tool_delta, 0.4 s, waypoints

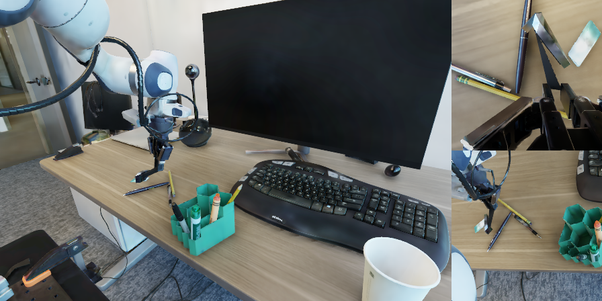R -230 339 705, -16 98 -13, -61 0 79, 17. Camera 388, -2 38 92, 100 4 0

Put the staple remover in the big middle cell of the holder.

R535404413519450526483
